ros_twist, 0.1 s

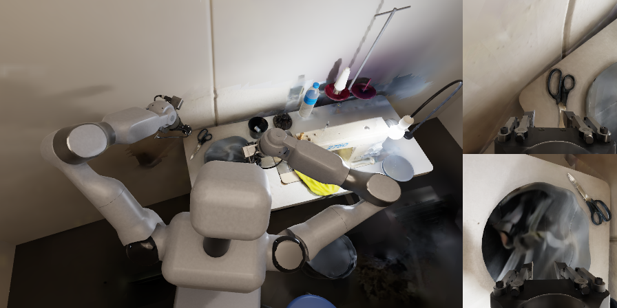R 425 -77 918, 28 29 -91, 84 39 38, 32. L 535 200 919, 38 -14 -91, -34 -94 0, 40. Camera -149 -35 1943, 50 2 -87, 8 -100 3

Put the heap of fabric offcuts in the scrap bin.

right_twist: {linear: {x: 0.013, y: 0.017, z: 0.003}, angular: {x: 0.00, y: 0.00, z: 0.00}}
right_gripper: {position: 0.031}
left_twist: {linear: {x: 0.000, y: 0.000, z: 0.000}, angular: {x: 0.00, y: 0.00, z: 0.00}}
left_gripper: {position: 0.040}
